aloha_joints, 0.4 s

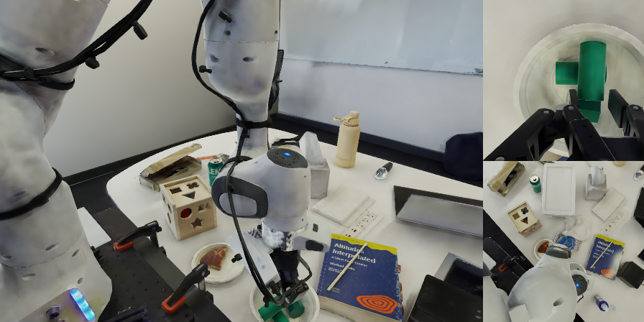R joints -26 36 2 -145 38 183 -46, 344 -207 73, 0 -1 -100, 29 96 0, 36. Camera -21 -459 622, 63 64 -44, 70 -71 -2
[-0.449, 0.626, 0.037, -2.539, 0.656, 3.196, -0.801, 0.41]

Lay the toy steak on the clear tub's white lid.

[-0.289, 0.430, 0.094, -2.709, 0.648, 3.142, -0.771, 0.86]
